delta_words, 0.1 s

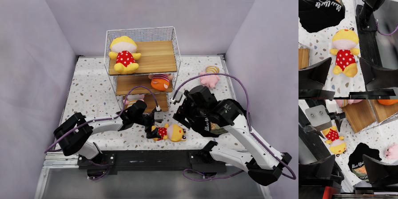R 156 727 317, -49 78 38, 44 -16 88, 88. L 49 880 292, 89 45 -11, -5 -16 -99, 88. Camera 980, -1 88 47, 100 1 0

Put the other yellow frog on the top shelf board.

R right 0 open 1 L right 6 down 17 near 2 tipnear 3 cw 1 tipleft 2 open 1
